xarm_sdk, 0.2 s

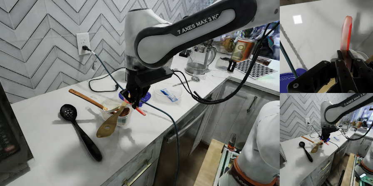R 451 95 122, -3 -2 -100, 27 96 -3, 13. Camera 162 513 496, 47 -71 -52, -81 -58 7
arm.set_servo_cartesian([451.4, 94.7, 122.0, -178.5, -1.4, 164.0])
arm.set_gripper_position(123)

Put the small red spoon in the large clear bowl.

arm.set_servo_cartesian([456.8, 55.5, 120.0, -180.1, -0.2, 163.2])
arm.set_gripper_position(0)
